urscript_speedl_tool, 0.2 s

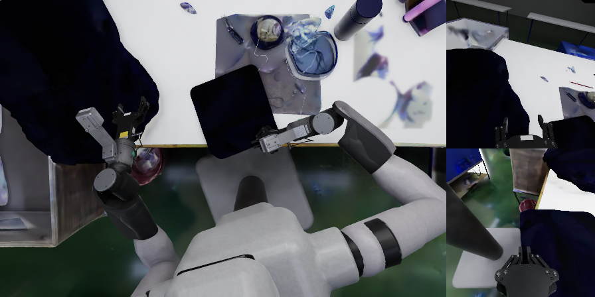R 18 999 -55, -73 62 -28, -34 2 94, 9. L -344 860 64, -8 62 78, 96 -15 23, 70. Camera 1050, -9 99 -7, 100 9 0

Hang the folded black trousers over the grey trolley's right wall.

speedl(in_tool([0.164, 0.115, -0.123, -0.05, -0.05, 0.02]), a=5) # right
rq_move(255) # right
speedl(in_tool([0.048, 0.068, -0.049, -0.19, -0.09, -0.61]), a=5) # left
rq_move(0) # left
